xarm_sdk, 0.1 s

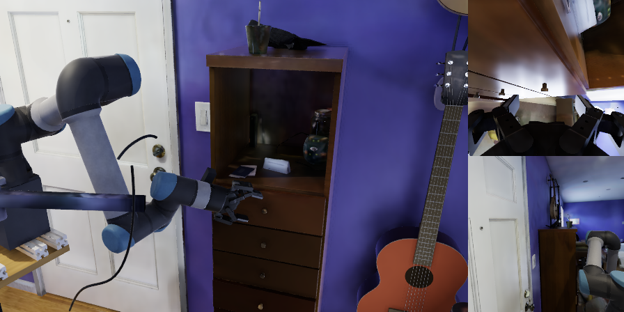R 726 324 -34, 58 72 -38, 44 12 89, 85. Camera 1214 -542 493, -51 79 -35, 84 54 0
arm.set_servo_cartesian([725.7, 324.0, -34.0, 113.3, -14.5, 135.0])
arm.set_gripper_position(849)

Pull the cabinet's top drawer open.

arm.set_servo_cartesian([743.7, 347.8, -50.7, 113.0, -14.5, 135.2])
arm.set_gripper_position(850)
